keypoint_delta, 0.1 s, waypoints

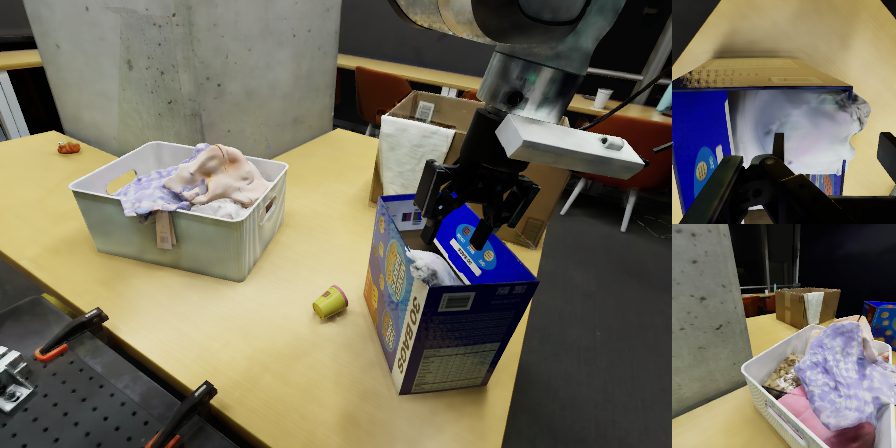R 170 267 394, -17 99 -3, -97 -17 -18, 70. Camera 544, 4 54 84, 100 -7 0

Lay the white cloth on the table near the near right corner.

R501515505503501499494499499
